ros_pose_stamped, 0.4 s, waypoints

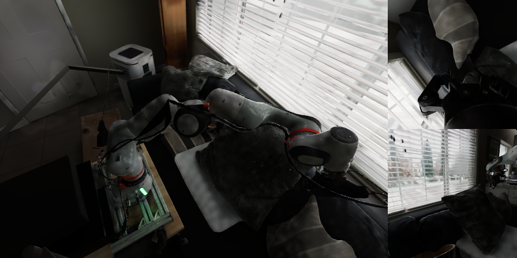R 652 -504 526, 18 -18 -97, -76 60 -25, 70. Camera 38 -546 1257, 33 60 -73, 88 -48 0
pose: {position: {x: 0.6515, y: -0.5037, z: 0.5256}, orientation: {x: -0.429, y: 0.894, z: -0.120, w: 0.041}}
gripper: {position: 0.0700}

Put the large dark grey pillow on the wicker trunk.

pose: {position: {x: 0.6081, y: -0.4001, z: 0.6251}, orientation: {x: -0.292, y: 0.920, z: 0.022, w: 0.261}}
gripper: {position: 0.0758}
